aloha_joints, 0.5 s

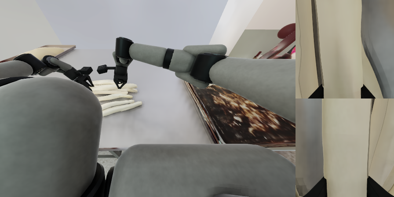R joints -73 -10 -59 -77 4 59 -68, 484 227 102, 0 30 -95, 98 18 5, 30. L joints -41 80 -31 -83 23 -19 -88, 475 397 86, 0 -48 -88, -100 8 -5, 27. Torso joints 577. Base. Camera 66 61 422, 70 0 -72, 0 -100 0
[-0.715, 1.400, -0.546, -1.453, 0.397, -0.337, -1.535, 0.30, -1.268, -0.166, -1.038, -1.337, 0.071, 1.038, -1.180, 0.33, 0.577, 0.000, 0.000, 0.000]

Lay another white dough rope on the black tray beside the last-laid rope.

[-0.715, 1.400, -0.546, -1.453, 0.397, -0.337, -1.535, 0.28, -1.268, -0.166, -1.038, -1.337, 0.071, 1.038, -1.180, 0.31, 0.577, 0.000, -0.024, 0.000]
